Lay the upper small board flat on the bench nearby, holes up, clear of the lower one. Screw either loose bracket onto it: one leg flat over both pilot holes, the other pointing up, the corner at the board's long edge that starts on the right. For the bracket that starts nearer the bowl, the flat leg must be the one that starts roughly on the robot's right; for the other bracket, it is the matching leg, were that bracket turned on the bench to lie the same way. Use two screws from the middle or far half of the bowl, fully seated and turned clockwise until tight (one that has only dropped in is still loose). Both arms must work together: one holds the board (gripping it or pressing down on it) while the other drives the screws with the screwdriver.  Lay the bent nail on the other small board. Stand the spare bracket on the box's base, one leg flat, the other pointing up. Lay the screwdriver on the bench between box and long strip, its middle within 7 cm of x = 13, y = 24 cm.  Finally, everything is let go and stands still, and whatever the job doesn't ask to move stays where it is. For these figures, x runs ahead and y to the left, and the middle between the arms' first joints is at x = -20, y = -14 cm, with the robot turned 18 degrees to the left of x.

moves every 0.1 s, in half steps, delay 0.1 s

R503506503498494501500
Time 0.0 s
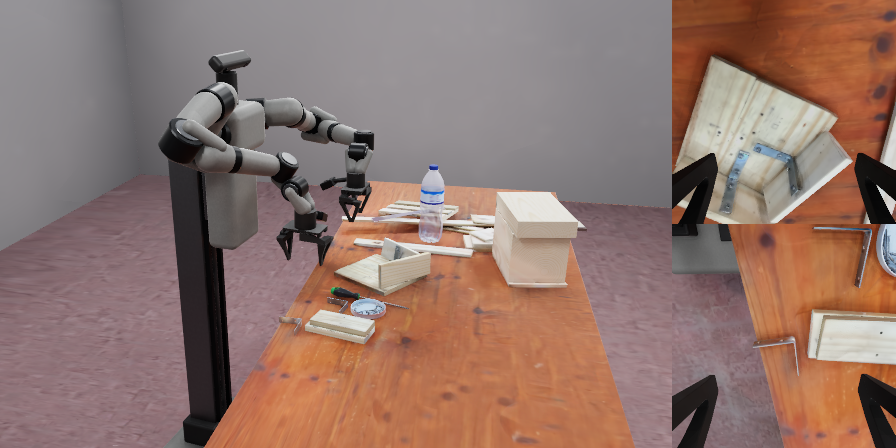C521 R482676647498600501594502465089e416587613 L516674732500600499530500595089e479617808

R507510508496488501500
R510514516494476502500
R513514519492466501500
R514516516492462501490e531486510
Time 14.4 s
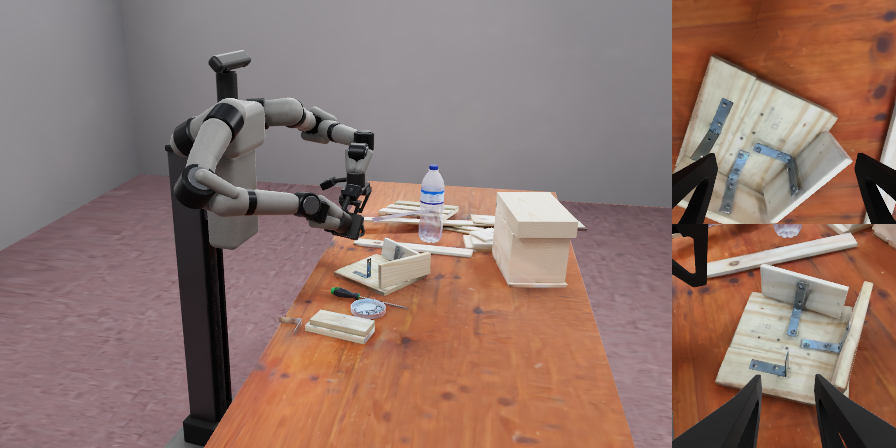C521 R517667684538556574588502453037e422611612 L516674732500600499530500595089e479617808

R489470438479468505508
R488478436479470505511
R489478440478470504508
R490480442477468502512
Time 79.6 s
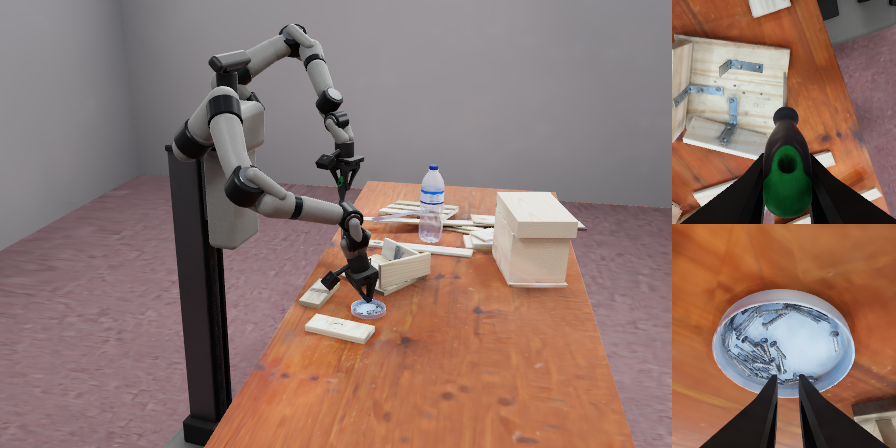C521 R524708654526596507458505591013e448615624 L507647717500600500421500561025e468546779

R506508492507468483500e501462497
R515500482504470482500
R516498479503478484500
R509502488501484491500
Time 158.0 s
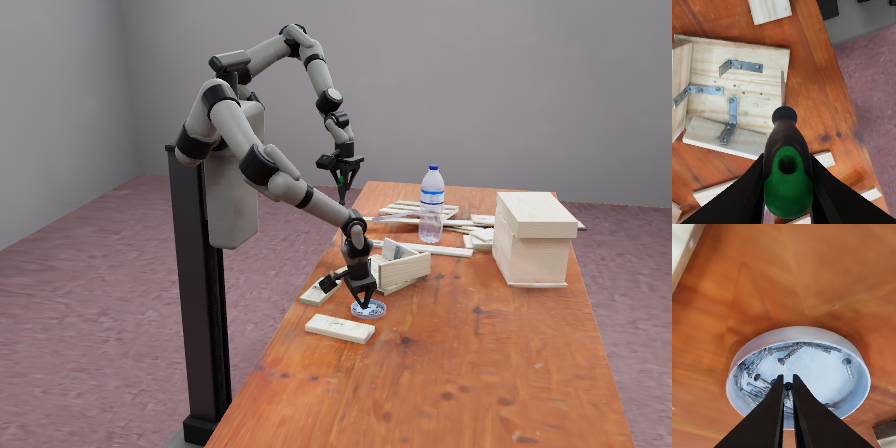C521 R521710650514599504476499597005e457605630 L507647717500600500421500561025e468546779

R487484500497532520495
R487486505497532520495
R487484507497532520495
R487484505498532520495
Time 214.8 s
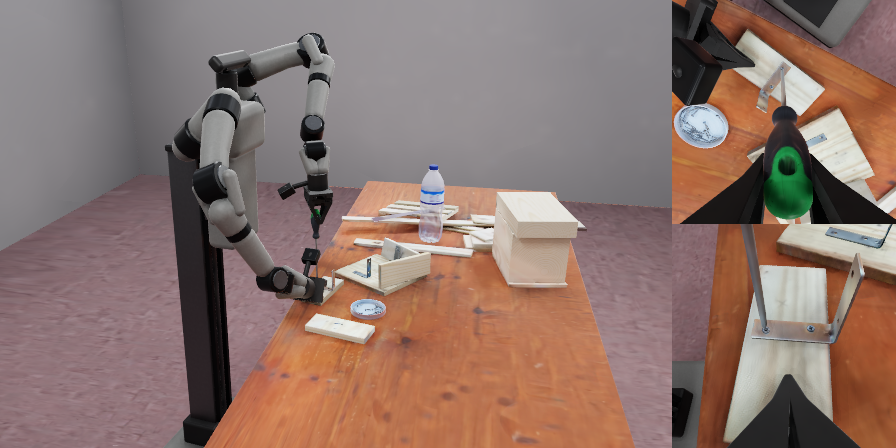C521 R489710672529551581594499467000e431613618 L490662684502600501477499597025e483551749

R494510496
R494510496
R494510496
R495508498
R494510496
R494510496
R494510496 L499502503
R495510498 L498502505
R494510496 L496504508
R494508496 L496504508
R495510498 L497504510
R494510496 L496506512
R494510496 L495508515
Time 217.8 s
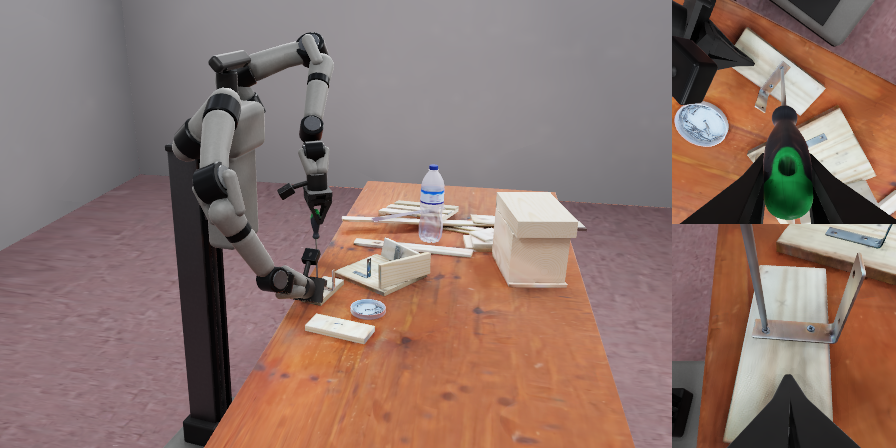C521 R489710672529551581594499467000e431613618 L490662686504600499481502598025e483550750

R494510496 L491512516506536504490
R495510498 L489512517506536504490
R494510496 L489512517506536504490
R494510496 L489512517506536504490
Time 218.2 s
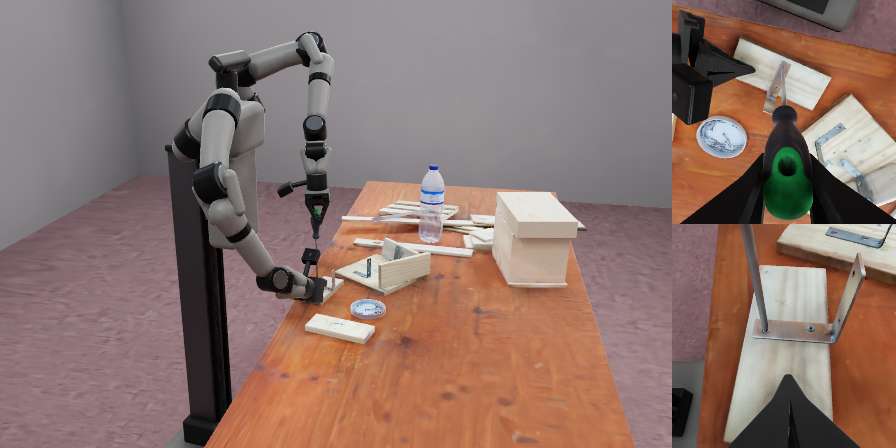C521 R489710672529551581594499467000e431613618 L490662685504600498504502600025e483550750

R494508496 L489512517507536502490
R494510496 L488512515507538502490
R495510498 L488512515507538502490
R495508498 L488512515508536504490
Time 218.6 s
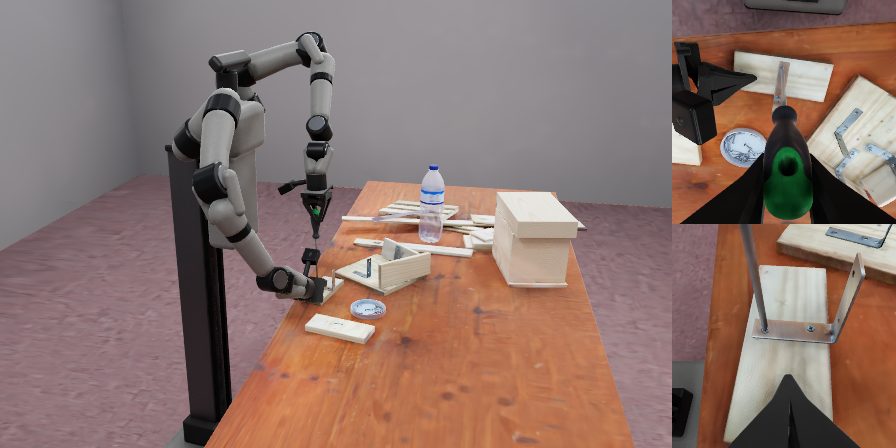C521 R489710672529551581594499467000e431613618 L489662685504600497531502595025e483550750

R494510496 L488512515508538504490
R494510496 L488512515507538502490
R495508498 L488512515505538502490
R494510496 L488512513507538502490
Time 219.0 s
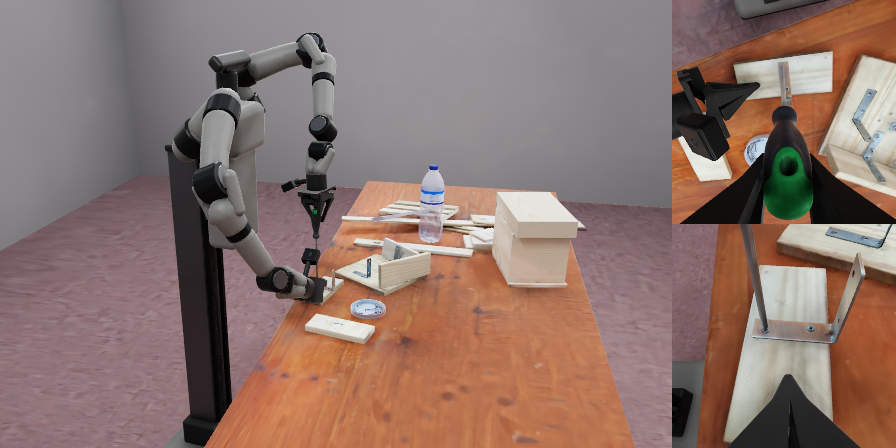C521 R489710672529551581594499467000e431613618 L489662684504600496558501582025e483550748

R494510496 L486512514507538502490
R495510498 L486512514507538502490
R494510496 L488512515505538502490
R494510496 L486512515505538502490
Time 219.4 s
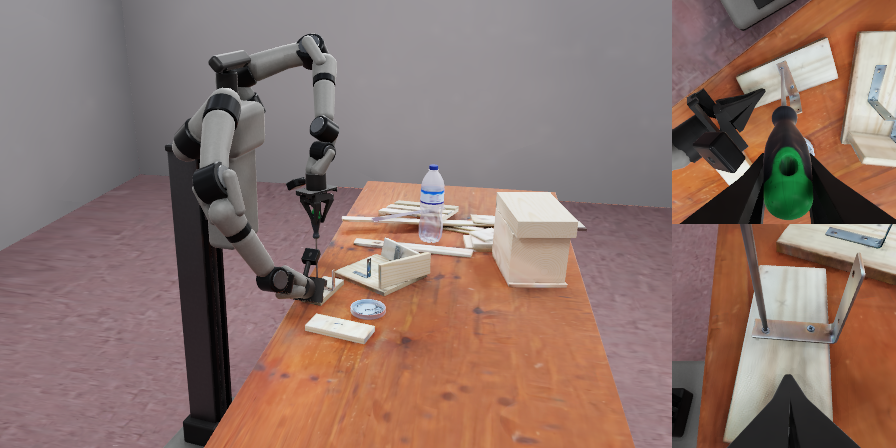C521 R489710672529551581594499467000e431613618 L489662684504600495577500563025e484551746

R495510498 L486512514507538502490
R494510496 L486512514507538502490
R494510496 L486512514507538502490
R494510496 L488512515505538502490
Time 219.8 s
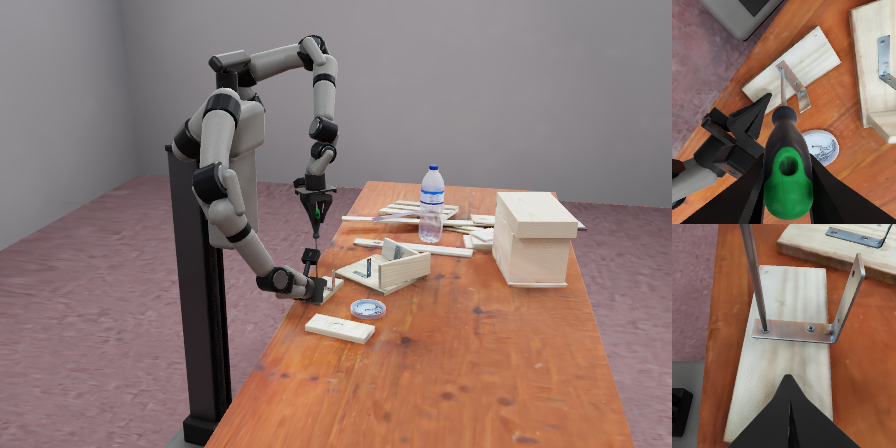C521 R489710672529551581594499467000e431613618 L488662684504600495590499544025e484552745

R494508496 L486512515505540502490
R494510496 L486512515507538502490
R495510498 L484512514507522502490
R494510496 L484512516505508502490
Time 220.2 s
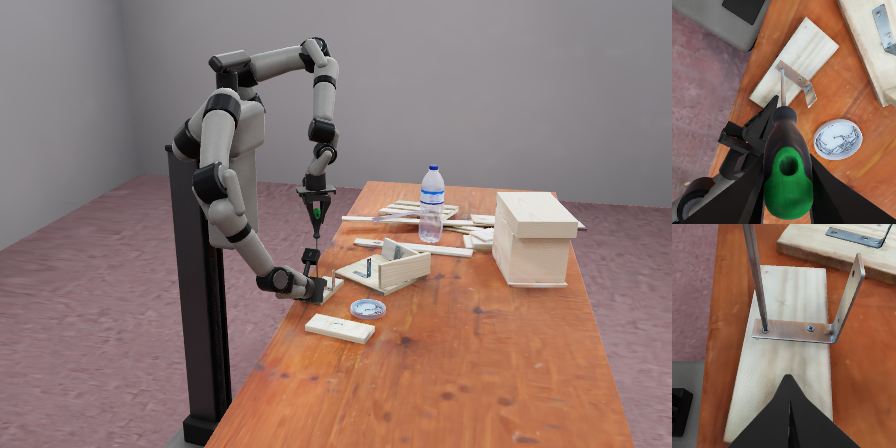C521 R489710672529551581594499467000e431613618 L488662683503600494598498520025e486553744

R494508496 L487512517505504502490
R495510498 L489512517505502502490
R494510496 L489512517505502502490
R494510496 L489512517505502502490
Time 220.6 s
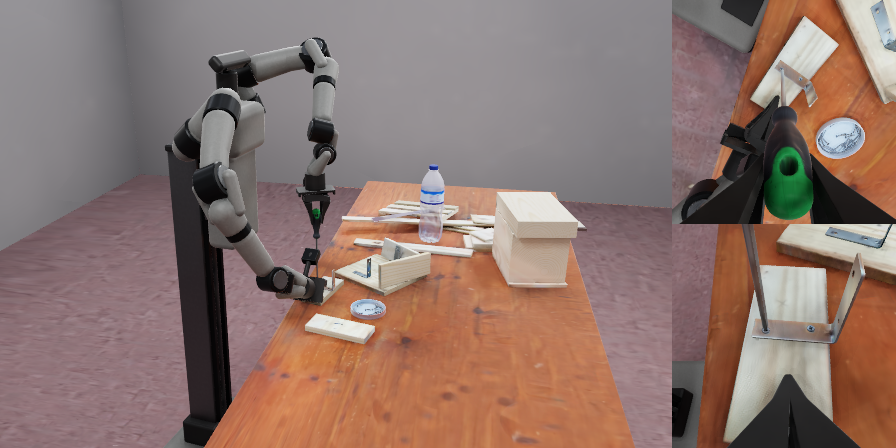C521 R489710672529551581594499467000e431613618 L488662683503600494598498519025e486553744

R495508498 L489512517505502502490
R494508496 L489512517505502502490
R494510496 L488510515505492502490
R495510498 L489510512505482502490
R494510496 L493508509505476502490
R494508496 L493506505503474503490
R494510496 L492504503503478503490
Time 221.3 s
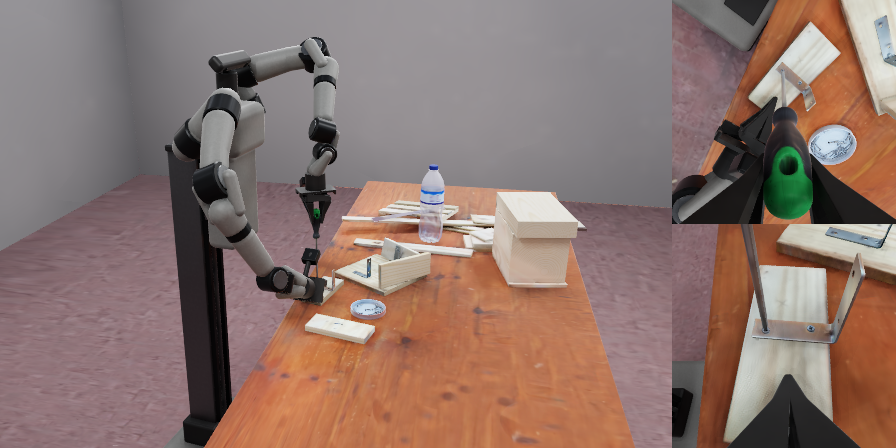C521 R489710672529551581594499467000e431613618 L488662683503600496594499534025e485553743

R494510496 L493502498503482501490
R494510496 L492500496503490501490
R494510496 L493498492
R494510496 L494498494
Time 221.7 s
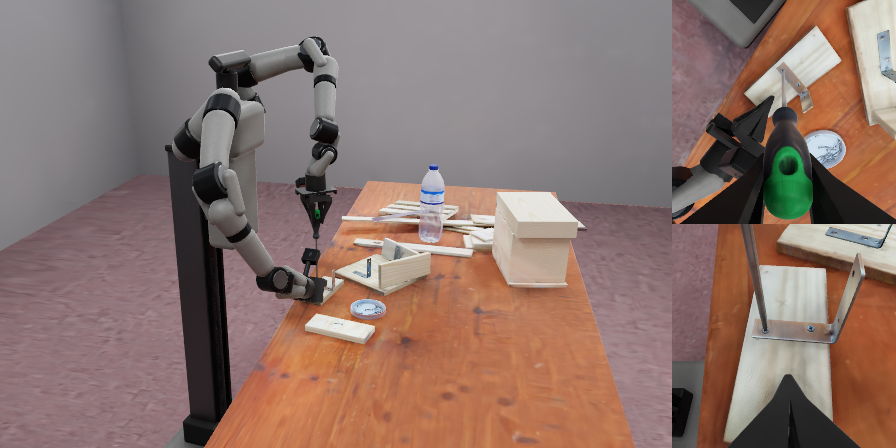C521 R489710672529551581594499467000e431613618 L488662683502600497591499541025e485553743

R494508496 L490500497
R495508498 L492490501
R494510496 L494480500
R494510496 L496478501500490500490
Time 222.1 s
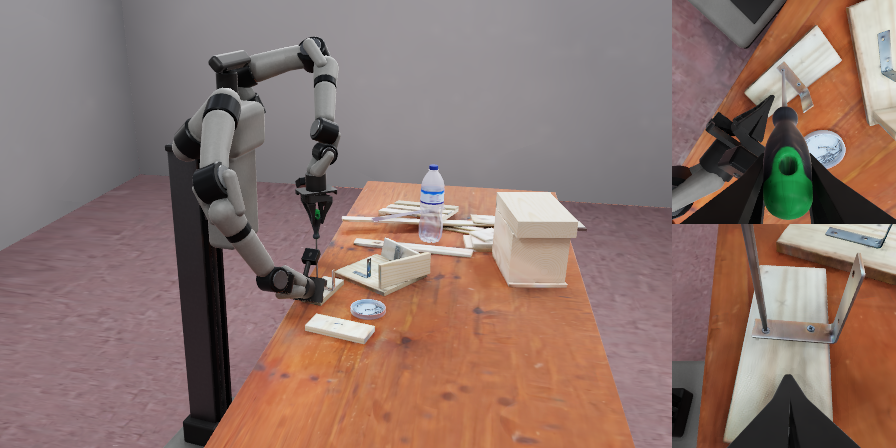C521 R489710672529551581594499467000e431613618 L488662683502600498591499541025e484552742

R494510496 L498476501500480500490
R494510496 L510484503499470498490
R494510496 L517490500499464496490
R494510494 L518492504501462496490
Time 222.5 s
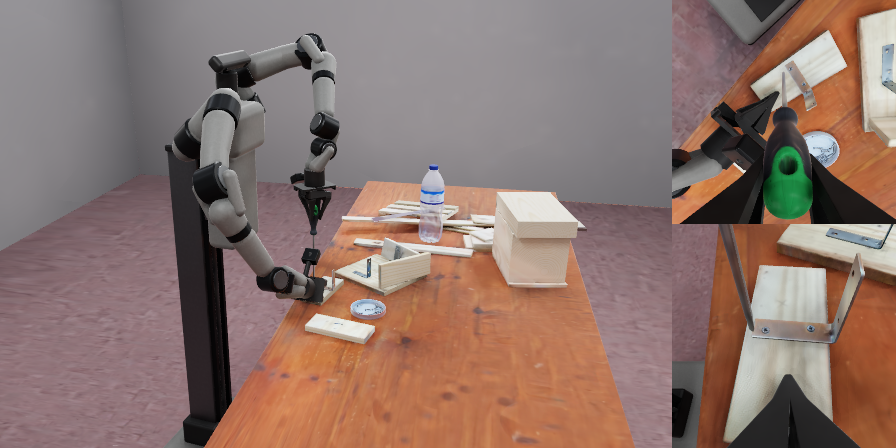C521 R489710672529551581594499467000e431613618 L487659682500600497582501557025e482550743

R494510496 L517492505501462496490
R494510496 L518490502501464497490
R494510496 L517492505501464497490
R494510496 L516492503501462497490
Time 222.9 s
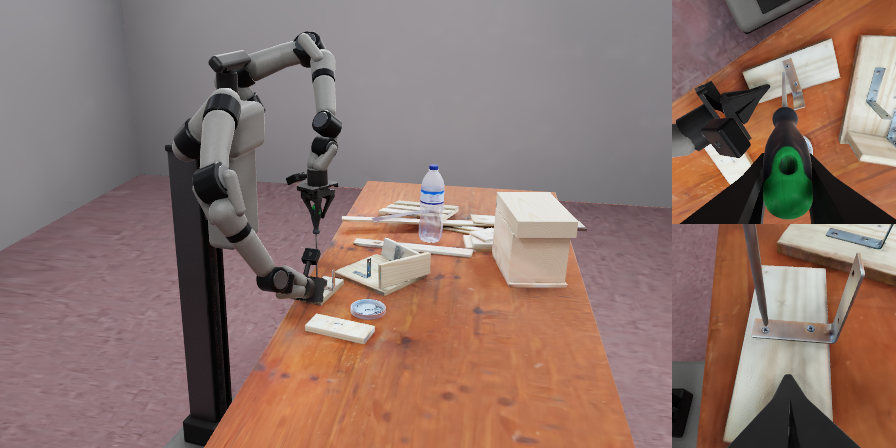C521 R489710672529551581594499467000e431613618 L490658681501600497565501576025e481549745

R494510496 L517490505503462497490
R494510496 L512492504501464497490
R494510496 L513492506501464497490
R494510496 L508494510504478499490
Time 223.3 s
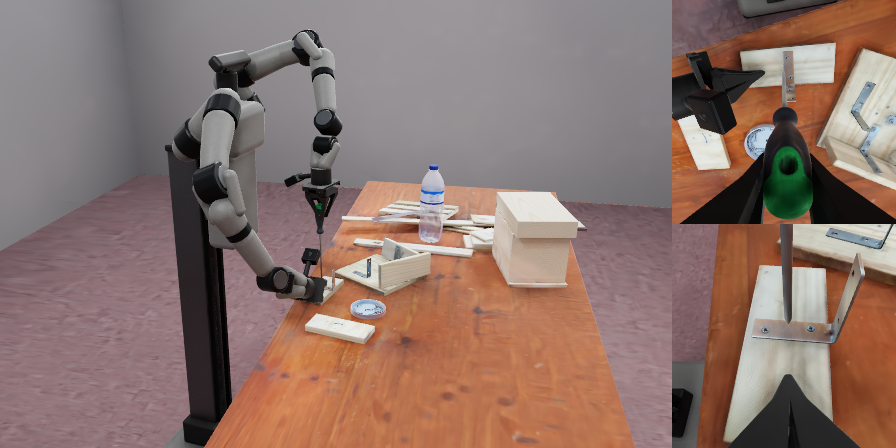C521 R489710672529551581594499467000e431613618 L493657681502600498542501591025e480548746

R494510496 L506492506502478499490
R494510496 L508494506502470499490
R494510496 L507494508504478499490
R494510496 L507494508504478499490
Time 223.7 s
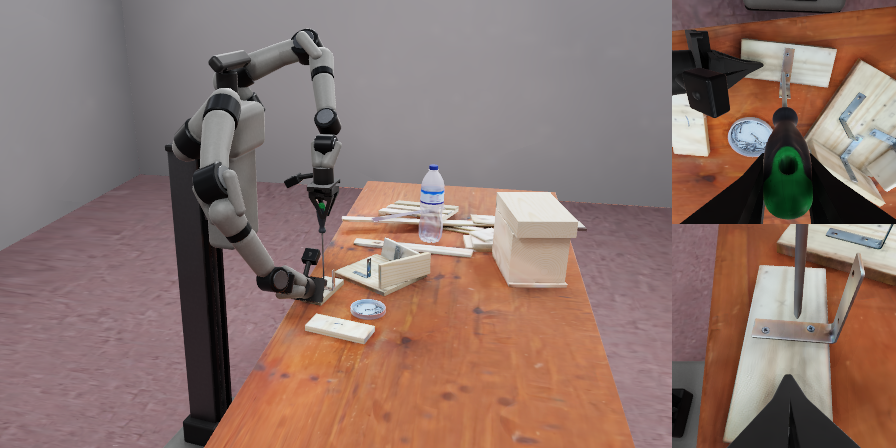C521 R489710672529551581594499467000e431613618 L494656681503600499529501596025e480548746

R494510496 L506494506502470499490
R494510496 L505494507502476499490
R494510496 L505494509502476499490
R494510496 L507494508502468499490
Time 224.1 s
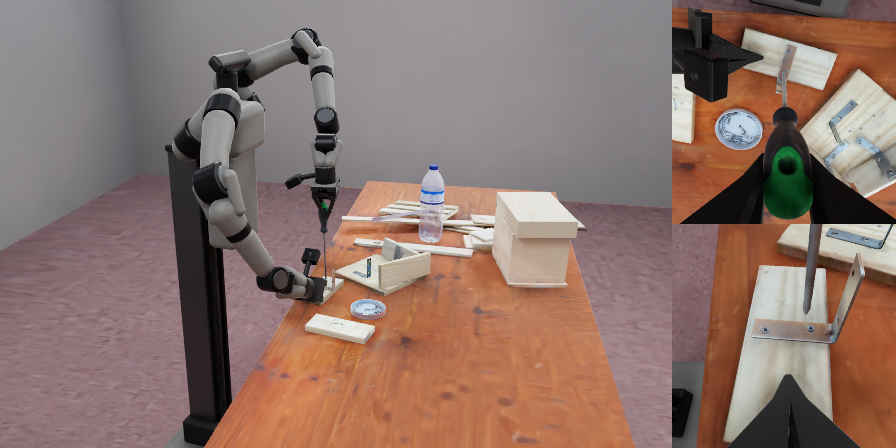C521 R489710672529551581594499467000e431613618 L495656681503600499510501599025e479547747

R494510496 L505494509504478499490
R494510496 L503494508504478501490
R494510496 L504492505503470501490
R494510496 L502494506503478501490
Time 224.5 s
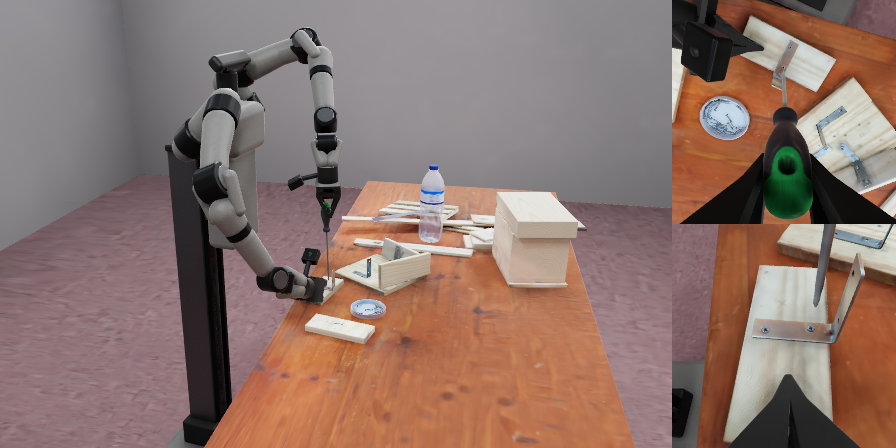C521 R489710672529551581594499467000e431613618 L497656682503600500491500600025e479547747

R494510496 L500494506503480501490
R494510494 L502492506502474499490
R494510496 L499492504502484499490
R494510496 L496494501
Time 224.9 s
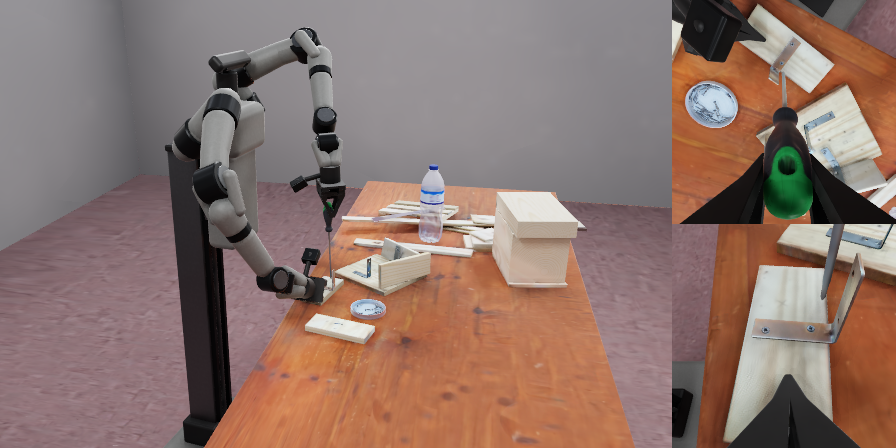C521 R489710672529551581594499467000e431613618 L498656682503600501478499598025e479547747

R496510495 L496494501
R494510496 L496494501
R494510494 L494494502
R494510496 L495496504
R494510496 L497496503
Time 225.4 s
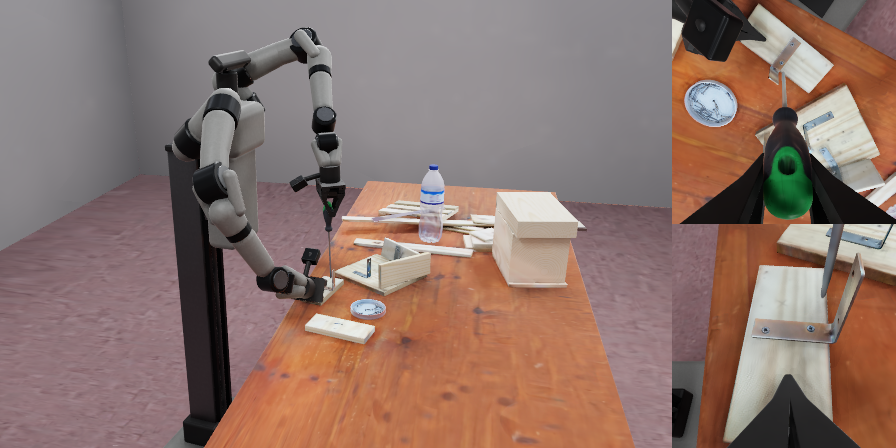C521 R489710672529551581594499467000e431613618 L498655682503600502478499597025e479546747

R494510496
R494510496
R494510496
R494510494
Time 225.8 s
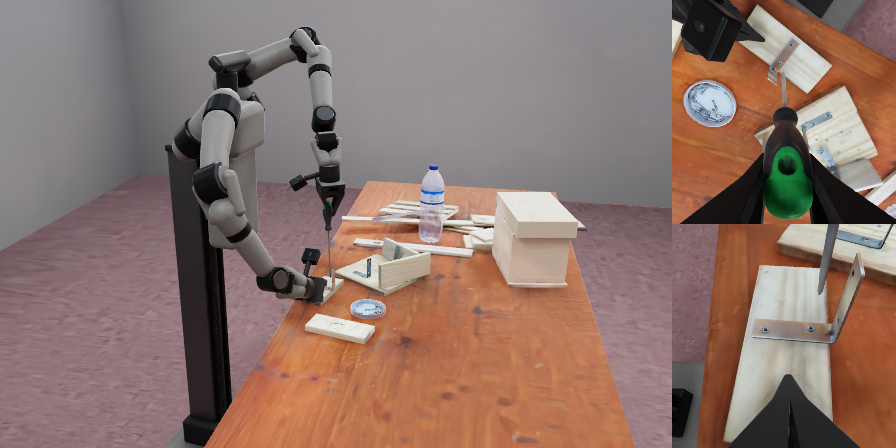C521 R489710672529551581594499467000e431613618 L498655683503600502478499597025e479547747

R494510494
R494510496
R494510496 L499506498499504503490
R494510496 L499512496499506503490
R494510496 L499516496499508503490
R494510496 L499516496499508503490
R494510496 L500514494498508501490
R494510496 L499514492498510501490
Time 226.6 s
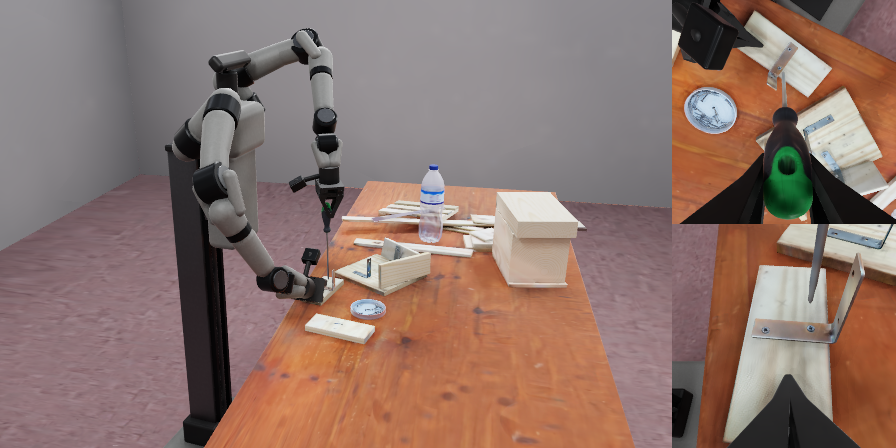C521 R489710672529551581594499467000e431613618 L497657682502600502482498598025e480548747

R494508496 L499514492496508501490
R494510496 L500514494497508503490
R494510496 L501514496499506503490
R494510496 L501510496
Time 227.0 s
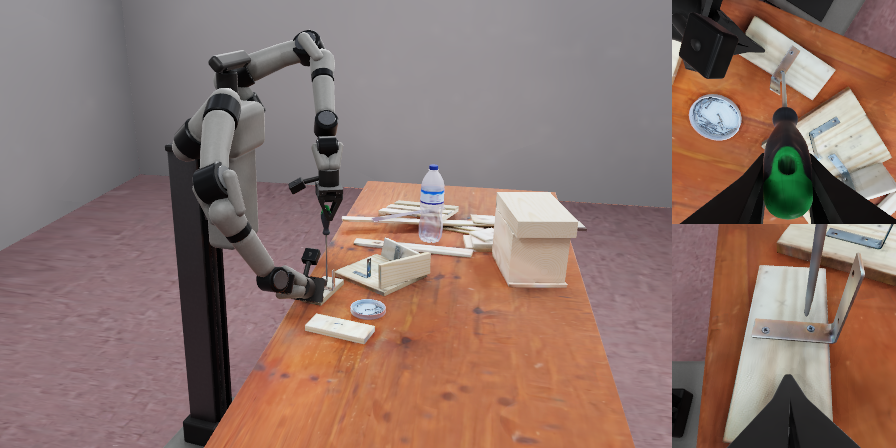C521 R489710672529551581594499467000e431613618 L497658681500600501486499599025e481549747

R494510496 L499506498
R494510494 L504508499
R494510496 L508510499
R494510496 L511512500
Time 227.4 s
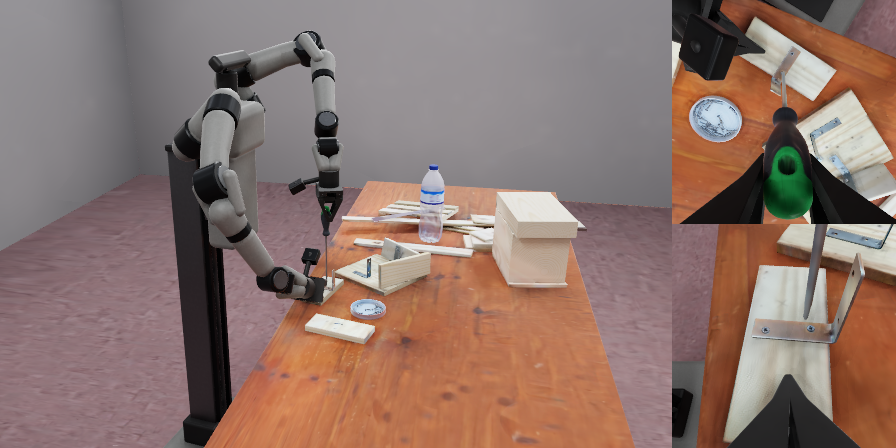C521 R489710672529551581594499467000e431613618 L497659681500600501486499599025e482549746

R494510496 L508510499
R494508496 L503512497
R494510496 L501514497
R494510496 L501512497
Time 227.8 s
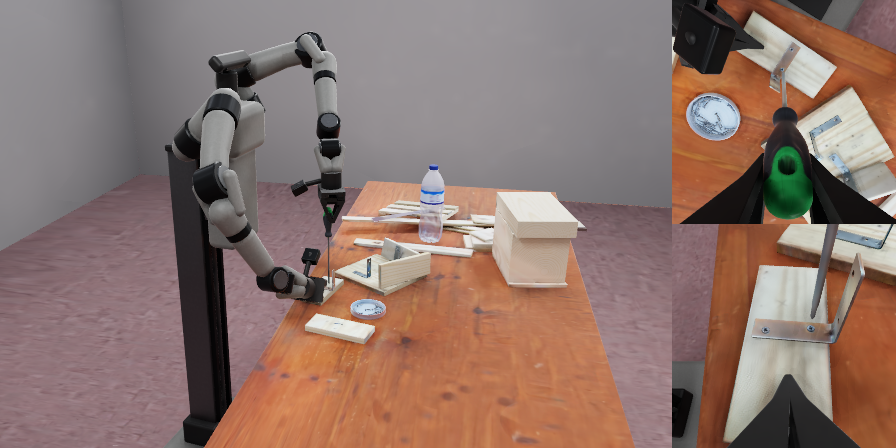C521 R489710672529551581594499467000e431613618 L498660682500600501486499599025e482550746

R494510494 L502510495
R494510496 L502508495
R494510496 L502506495
R494510494 L501504497
